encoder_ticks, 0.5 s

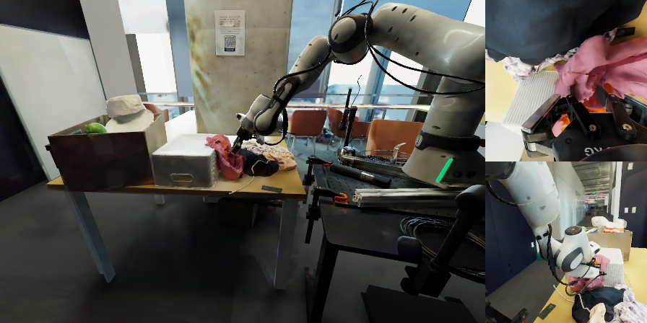R joints -30 63 15 -91 -11 184 -29, 751 -196 108, 53 0 -85, -19 97 -13, 43. Camera 423 711 482, 26 -88 -40, -96 -28 0
1707,2765,2215,1008,1928,4142,1715,43

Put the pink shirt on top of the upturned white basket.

1709,2752,2211,984,1929,4155,1728,3
